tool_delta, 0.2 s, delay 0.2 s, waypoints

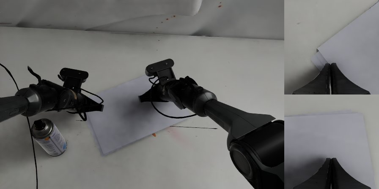R 54 694 456, -22 80 56, 94 1 35, 0. L -188 697 402, 8 91 41, 98 1 -22, 0. Camera 725, 0 85 53, 100 0 0

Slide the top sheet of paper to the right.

R500503499499501501500 L501500499500502499500
